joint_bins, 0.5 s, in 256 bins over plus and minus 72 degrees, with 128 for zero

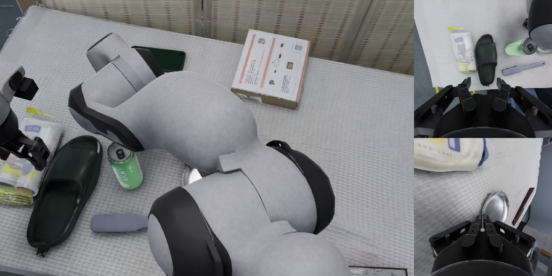R joints 32 61 15 -67 -27 86 32, 490 83 22, -27 -60 -75, -33 -68 66, 4. L joints 16 -29 1 -161 0 132 -27, 331 346 207, 0 0 -100, -3 -100 0, 65. Camera 106 -64 867, 47 13 -87, 26 -97 0

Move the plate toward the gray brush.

128 128 128 128 128 128 128 0 128 128 128 128 128 128 128 196
